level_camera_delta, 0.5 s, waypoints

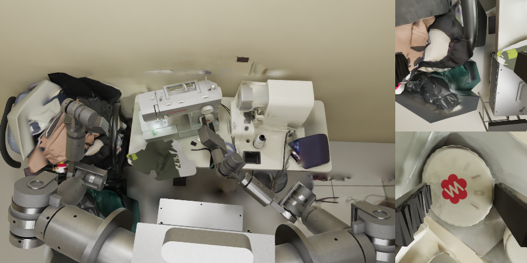R 61 1304 528, -19 36 91, -60 -78 18, 55. L -458 1252 452, 2 100 1, 99 -2 -14, 96. Camera 1458, 1 94 35, 100 -1 0

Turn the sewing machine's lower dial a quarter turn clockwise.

R501500499492514536499
